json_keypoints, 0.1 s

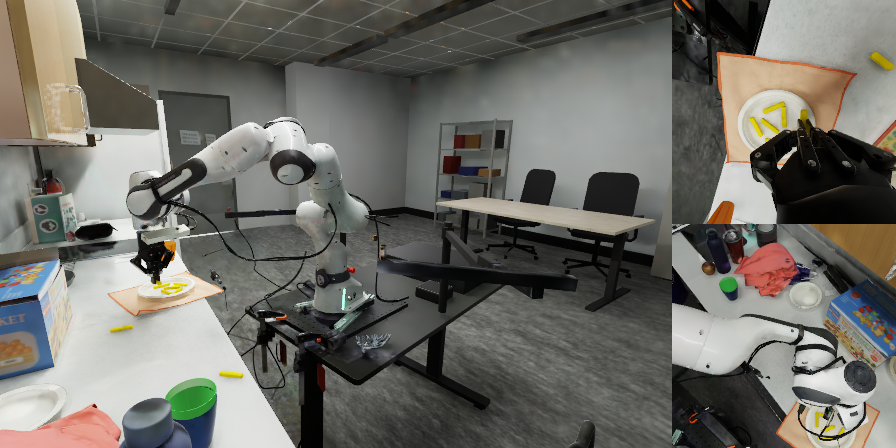R 501 -302 207, 0 -1 -100, 98 20 0, 9. Camera 811 850 612, -68 -70 -21, -71 70 0
{"arm": {"points": [501.5, -300.8, 327.2, 487.1, -304.9, 207.2, 515.2, -299.3, 207.1]}}

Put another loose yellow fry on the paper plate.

{"arm": {"points": [500.6, -337.5, 324.6, 490.0, -338.5, 204.7, 510.0, -336.1, 204.6]}}
